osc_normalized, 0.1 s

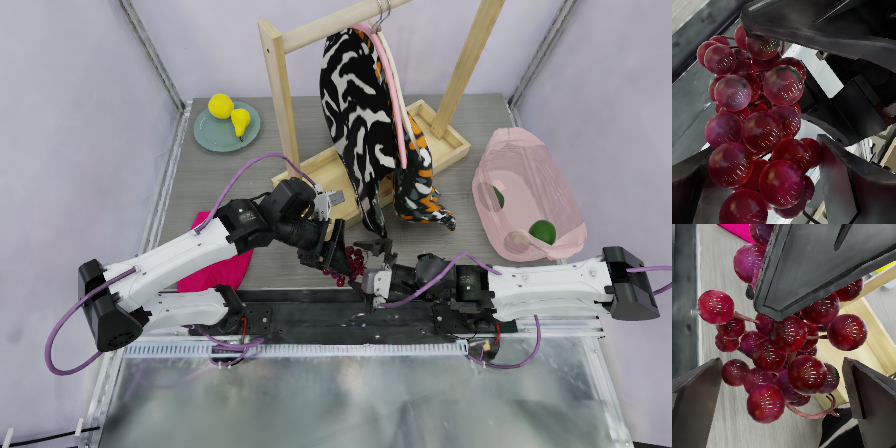R 87 -3 164, 30 93 -21, 80 -13 59, 86. L 68 31 200, -6 -76 -64, -35 -59 73, 53. Camera -193 33 902, 46 1 -89, 0 -100 -1

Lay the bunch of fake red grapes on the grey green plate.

[-0.015, -0.039, 0.003, -0.007, 0.001, -0.001, -0.99, 0.002, 0.031, 0.028, 0.000, 0.000, 0.000, 0.71]
